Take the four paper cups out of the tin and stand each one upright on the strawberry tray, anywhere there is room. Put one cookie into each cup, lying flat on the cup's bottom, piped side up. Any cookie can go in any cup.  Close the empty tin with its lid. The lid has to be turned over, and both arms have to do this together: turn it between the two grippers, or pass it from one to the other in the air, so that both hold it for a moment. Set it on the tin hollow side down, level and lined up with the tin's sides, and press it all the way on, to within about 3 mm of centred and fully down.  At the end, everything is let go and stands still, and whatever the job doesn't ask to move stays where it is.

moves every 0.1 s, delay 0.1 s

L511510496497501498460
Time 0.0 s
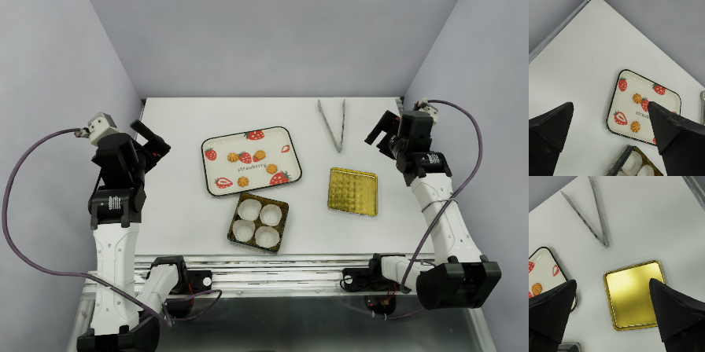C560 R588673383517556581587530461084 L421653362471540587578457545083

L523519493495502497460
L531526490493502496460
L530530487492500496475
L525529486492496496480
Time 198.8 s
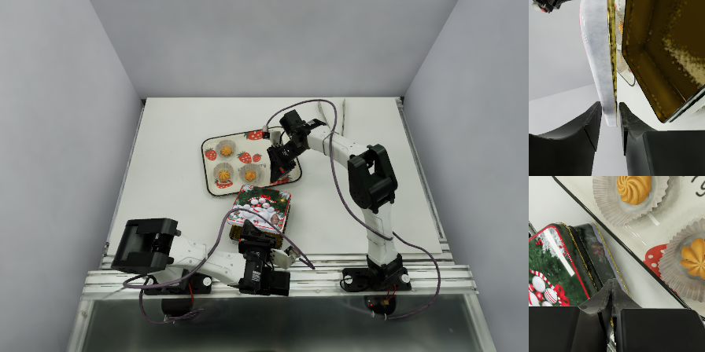C560 R504720375436576486557559557000 L488705330511534594498594466017

R496498496504502503500 L493509502
R495494498504502504500 L493508501
R496493498504503504500 L493507501500500500490
R496491498504503503500 L493507501
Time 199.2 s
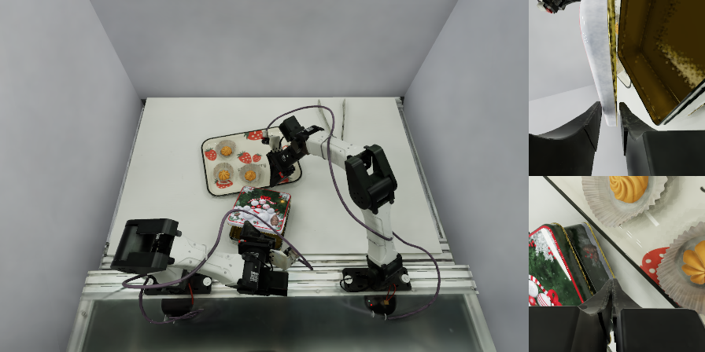C560 R504724374436576486557559557000 L487707330512534593499594466017

R495491497504502503500 L493508501500500500490
R495489498504502503500 L493508501
R496487499504502503500 L493507501
R497486500504502503500 L493506501
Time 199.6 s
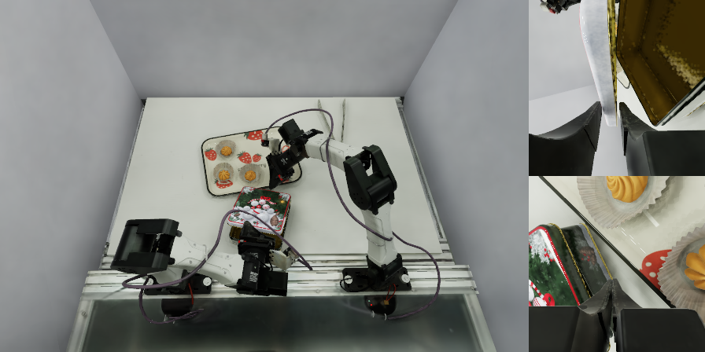C560 R503727373436576487558559556000 L487708330512534593500594466017

R498484501504502503500 L493505501
R498484500504502503500 L493505501
R499484499503502503500 L493505501
R498485500503501503500 L494504501
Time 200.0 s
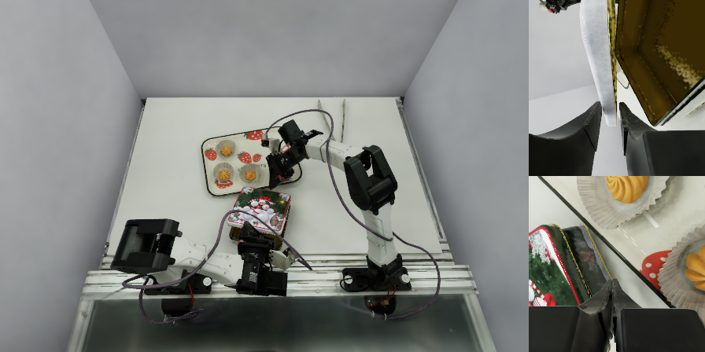C560 R503726372435575488558559557000 L487708330512534593500594466017

R498490501503501502500 L497502501
R498497501
R500503498
R501504498
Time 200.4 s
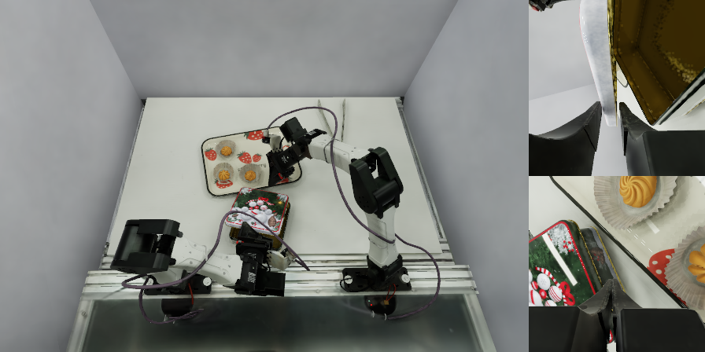C560 R502722373433574491557558558000 L486710330512534593499594466017

R501504499
R501503500
R501502500
R501502500
R501502500
R501502500
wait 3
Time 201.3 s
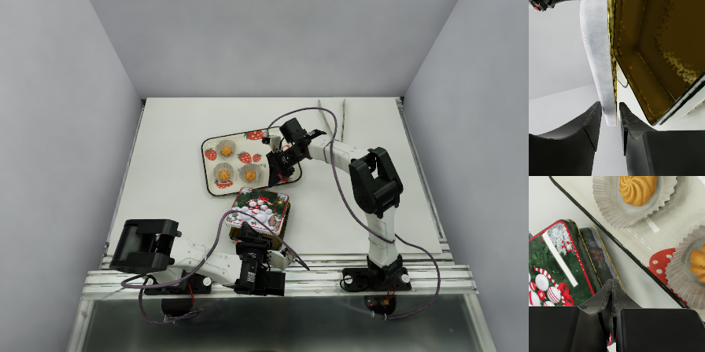C560 R502723373433574491557558558000 L486709330512534593500594466017

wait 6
L502499496
L503498493
R499503495 L505497490
R497505491 L507497489
R497506488 L509497489
R495502491 L507498492
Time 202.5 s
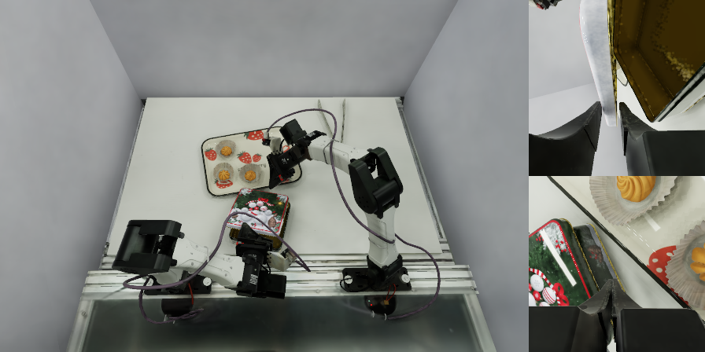C560 R503725371434575490558558557000 L486709329512534593500594466017

R493496494 L506499494500500501490
R493492496503500503500 L508500494501501503490
R493492495503500503500 L510501494501501505490
R493491494503500503500 L511502494502501506490
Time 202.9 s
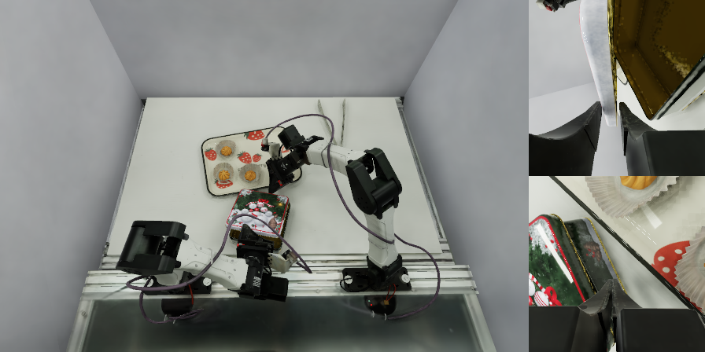C560 R503728368435575488558559556000 L486709328511534593498594466017

R492488495503500503500 L510501494502500506490
R492486498504501503500 L507500495501501505490
R493485501504501503500 L505498496501501503490
R494485502504501503500 L504497496
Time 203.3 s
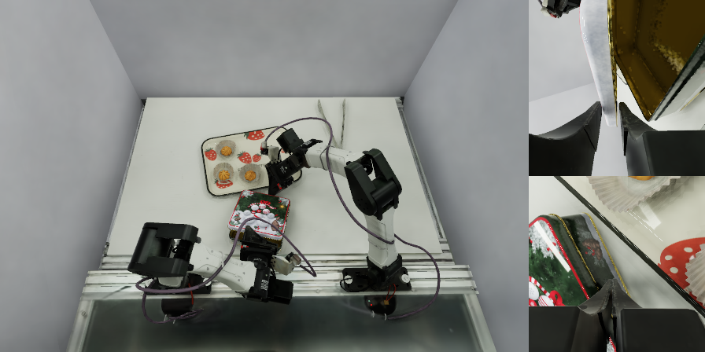C560 R502729366436576487558559556000 L488710327509533594493594467017

R495485501504500503500 L504497496
R495486501504500503500 L504497497
R495486501504500503500 L504498497
R495487502503500503500 L504500498
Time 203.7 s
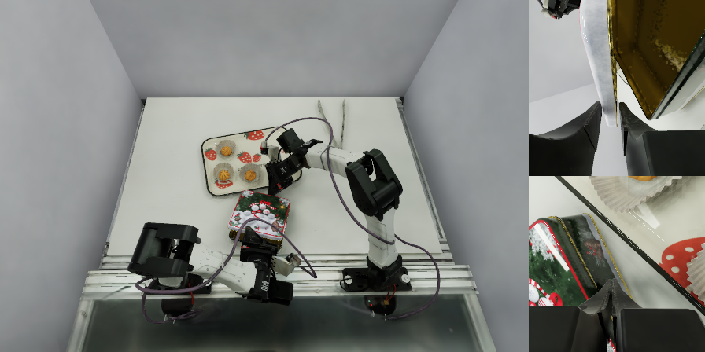C560 R502728366435575488558559556000 L488710327509533594492594467017

R497491502502500502500 L503500499
R499497501 L502500499
hold
hold
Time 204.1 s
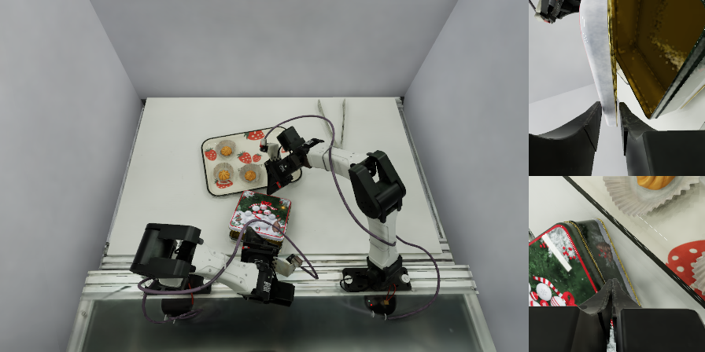C560 R501725366434574490557558558000 L489710326509533594491594467017

hold
L500506498500500499514
L499513495501500499508
L498519493502500499507
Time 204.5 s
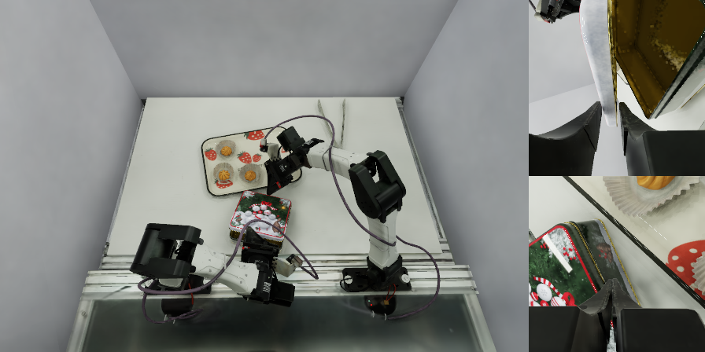C560 R501725366434574490557559558000 L489710326509533594492594467022

L497523493
L493516488
L490508483
L488502478
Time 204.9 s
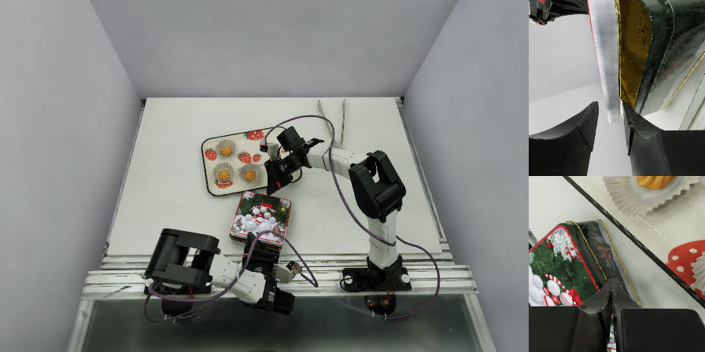C560 R501725366434574490557559558000 L489716322511532594492595469024

L487500478
L485500485499496501500
L489502494499495503500
L495502500499495503500
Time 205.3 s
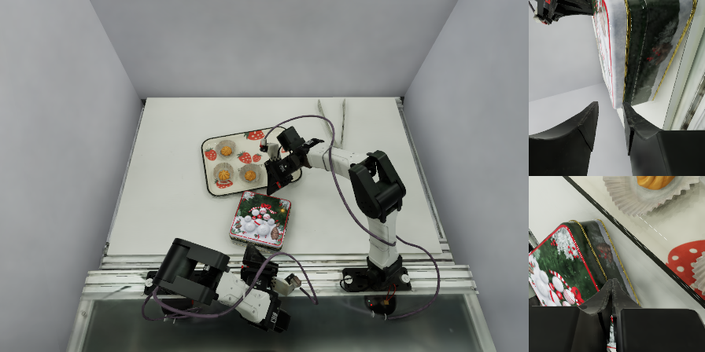C560 R501725366434574490557559558000 L489716315514530594494595471024

L499503502499496503500
L501504503499497503500
L501504504499497504500
L502504504499497504500
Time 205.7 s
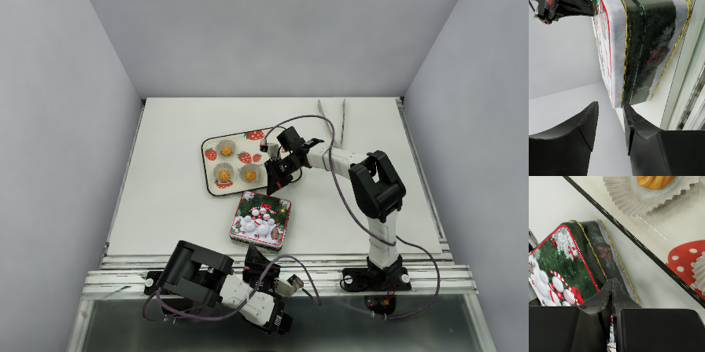C560 R501725366434574490557559558000 L491716314513530594495595470024

L504504504499497504500
L502504504499498504500
L499503504499499504500
L497503504499499504500
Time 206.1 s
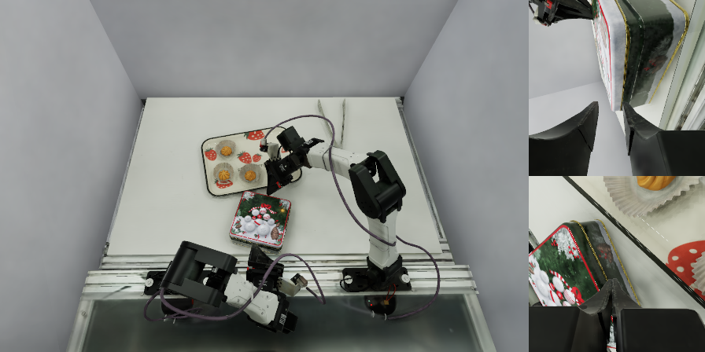C560 R501725366434574490557559558000 L493716315512530595496595470024

L496503503499499504500
L496503503499498504500
L496503504499498503500
L496503503499498503500
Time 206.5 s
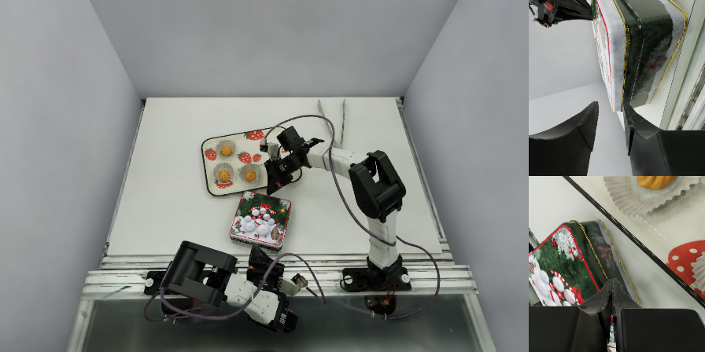C560 R501725366434574490557559558000 L493716315512530594495595470024

L496503502
L497503500
L497503500
L498502500
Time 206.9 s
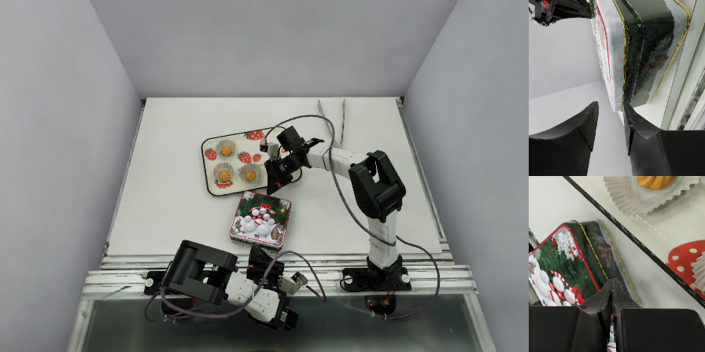C560 R501725366434574490557559558000 L493717315510531594493595469024

L498501500
hold
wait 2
R501502500 L501500506
R503503500 L503500512
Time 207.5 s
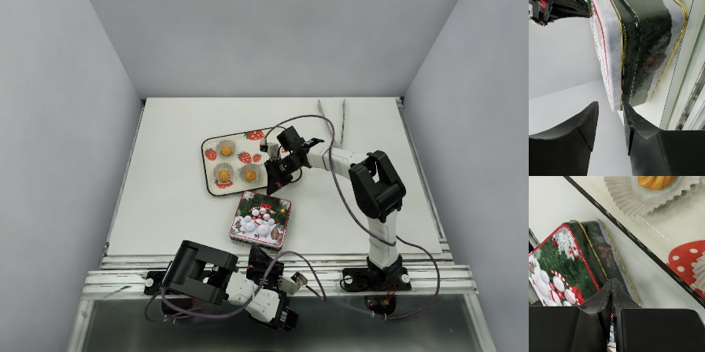C560 R501725366434574490557559558000 L492717315510532594493595469024

R502503498 L504500516
R501503496 L506497516
R500503494 L508494512501503497500
R500503493 L509491507502503495500
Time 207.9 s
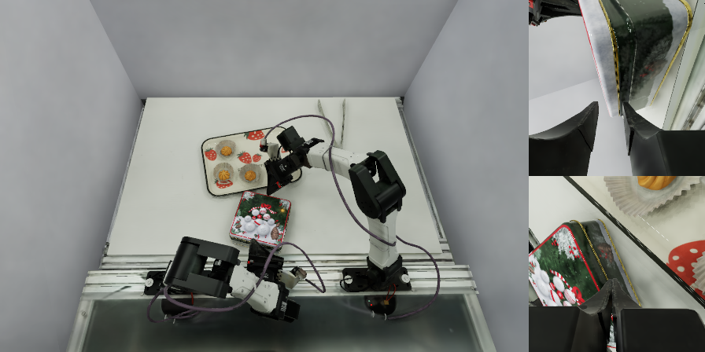C560 R501725366434574490557559558000 L491720320506534594489594467024

R500503492 L509489504502503494500
R500503491 L508489502503503494500
R500502491 L507488502503503495500
R500498491 L506488502503502495500
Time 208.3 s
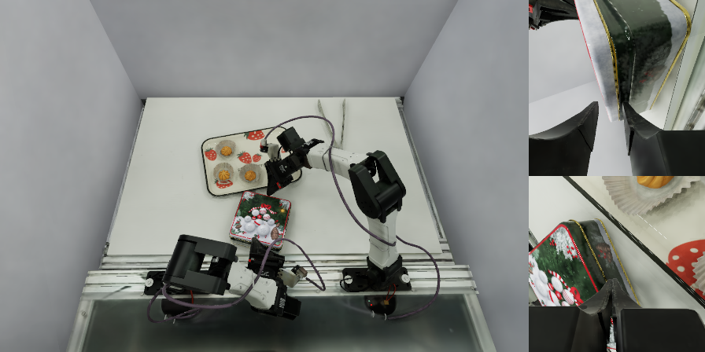C560 R501725366434574490557559558000 L492720320507535594489593466024

R499496490 L505488501503502494500
R499493490 L504489500503502494500
R499491490 L503491500503501496500
R500491490 L501495499503501498500
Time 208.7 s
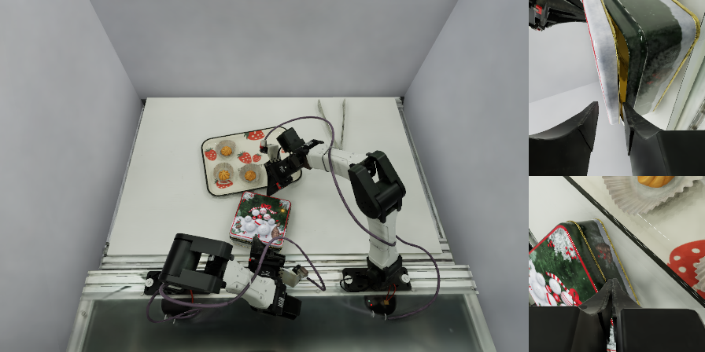C560 R501726365434574490557559557000 L493718321509533594492594467024

R501491491 L500498499
R501491492 L500498499
R501492492
R501492492
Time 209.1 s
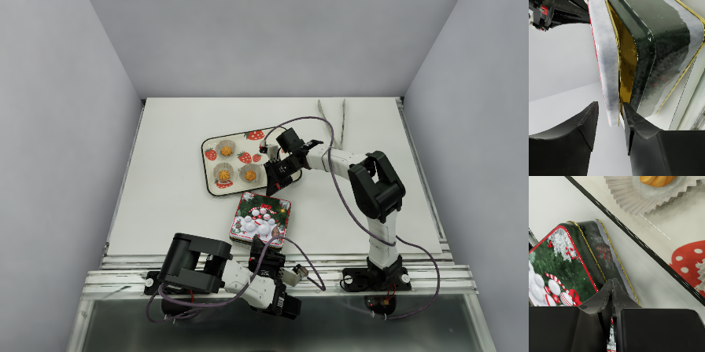C560 R500726365434574490557559557000 L494717321510532594494595468024

R501492493
R501494495
R501497498
R502501500
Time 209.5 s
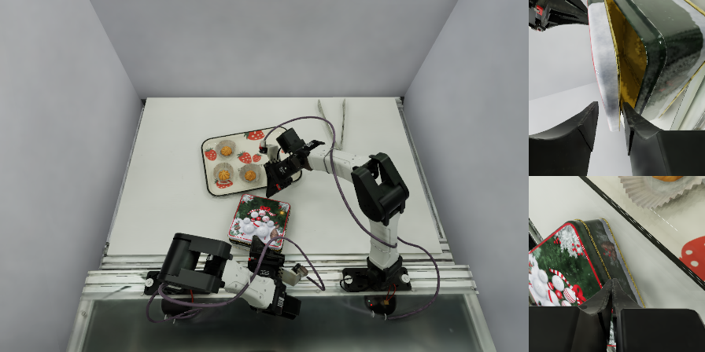C560 R500723363433574490556559558000 L493717321509531595494595469024

R501503500
R501503501 L501501499
R501503501 L501501499
R501503501
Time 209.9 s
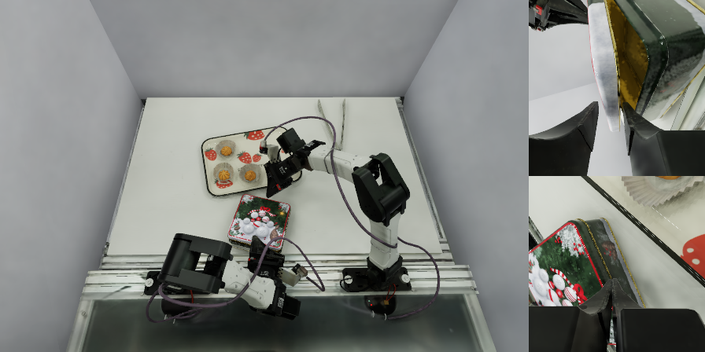C560 R500723363433574490556559558000 L493717321509531595493595470024

R501502501
R501502501
R500502501
R500502501
R500502501
R500502501
R500502501
hold
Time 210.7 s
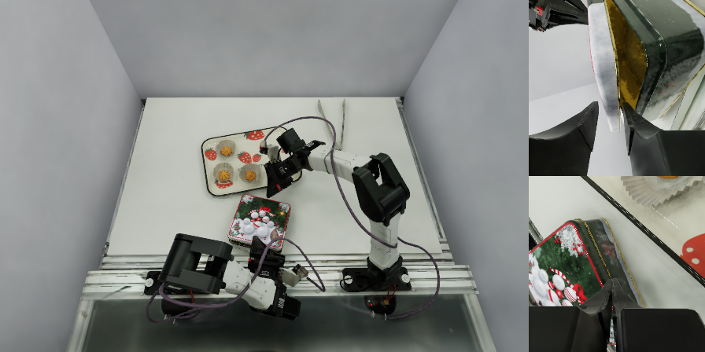C560 R501723363434574490557559558000 L493717321509531595493595470024

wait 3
R502501506 L500501498
R503501511 L499501495
R503504511 L499501496
R501507510 L498501497
R501510509 L497501500
R501512508 L497501500
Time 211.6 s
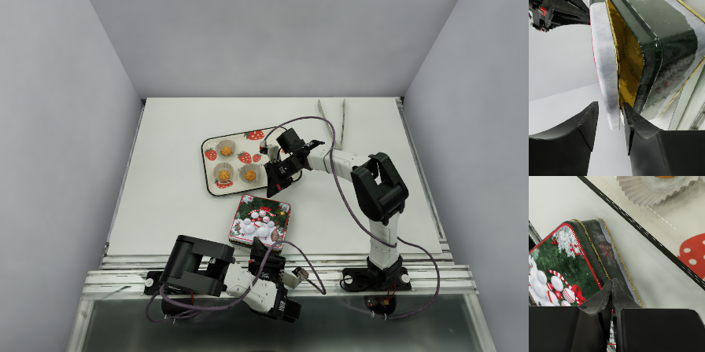C560 R501724363434574489557559557000 L494717320510530595493595470024

R500509508 L497501500
R500506508 L497501500
R500505508 L498501500
R501505507 L498501500
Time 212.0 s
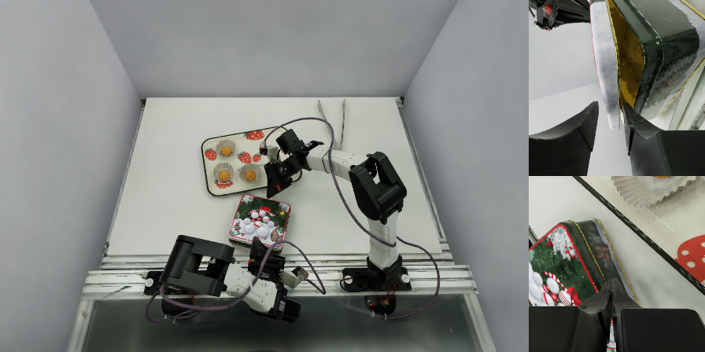C560 R501725363434575489558559557000 L493717320510530595494595470024

R500505504 L499501501
R499505502 L499502502
R499505498 L500501503
R499504495 L500501504
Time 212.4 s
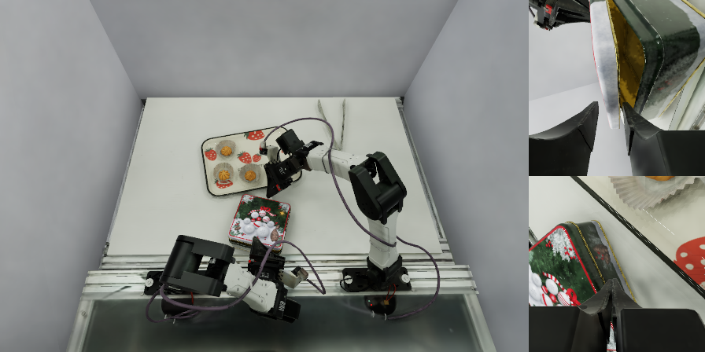C560 R501726364434574489557559557000 L493717320510530595493595470024

R498500496 L501502503
R498495499 L501502503
R497491501 L500501503
R497489501 L499501503
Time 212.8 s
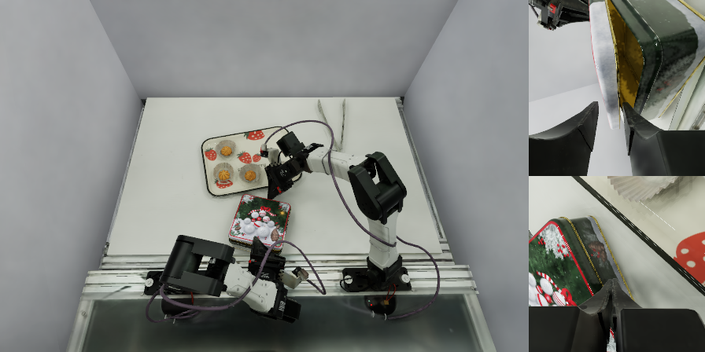C560 R502728362435575489558559557000 L494717320510530595493595470024

R497489501 L499501502
R497489501 L499501502
R497489501 L499501502
R497489501 L498501502
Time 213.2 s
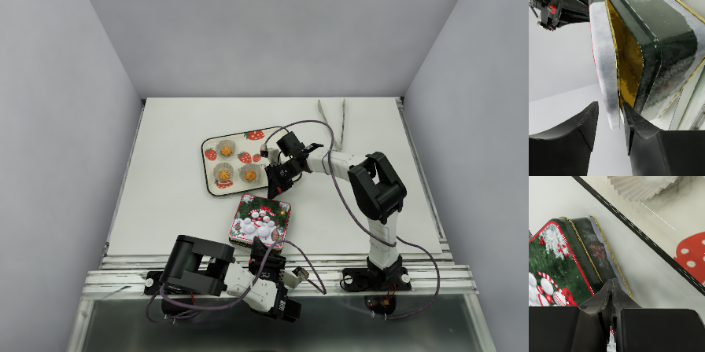C560 R502728362435575489558559557000 L494717320510531595493595470024

R497489501 L498500501
R497489501 L498499501
R497490501
R497493501
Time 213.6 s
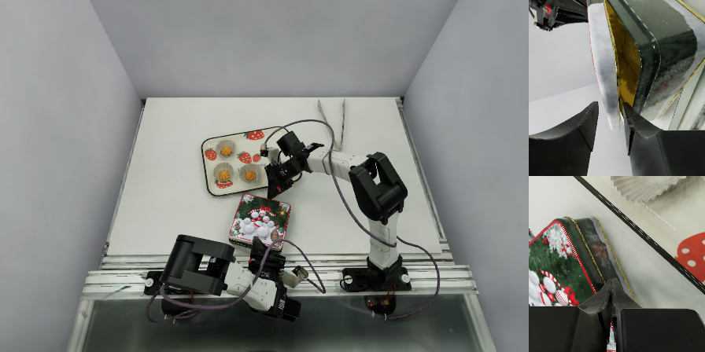C560 R501726363434575490557559557000 L494717320510531595492595470024

R498497500
hold
hold
hold
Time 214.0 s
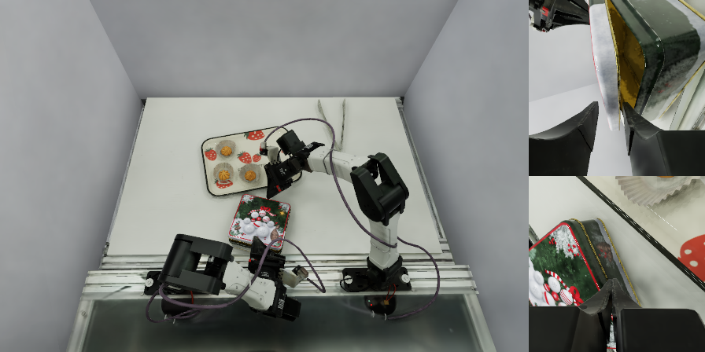C560 R501725363434574490557559558000 L494717320510531595493595470024

hold
R500499500
R500497500 L500500499
R500495499
R500494499
R500495499
R500495500
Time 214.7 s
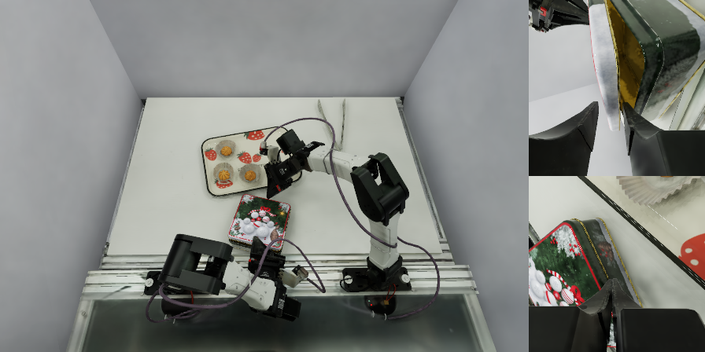C560 R501724363434574490557559557000 L493717320510531595493595469024

R500496500
R500497500
R500498500
R499498500
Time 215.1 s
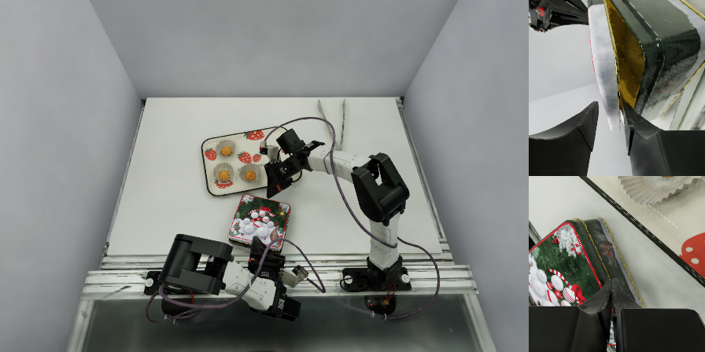C560 R501724363434574490557559557000 L493717320510531595493595470024

R499498500
R499498500
hold
hold
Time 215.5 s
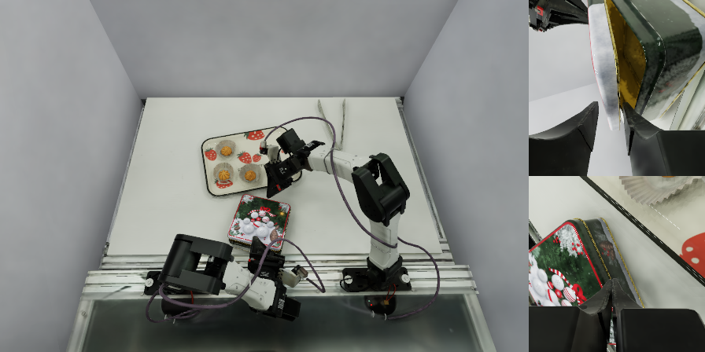C560 R501723363434574490557559557000 L493717320510531595493595470024

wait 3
R500497499 L501501499
R499493499
R499493498 L500502499
R500495498 L499503499
R501498498 L499512499
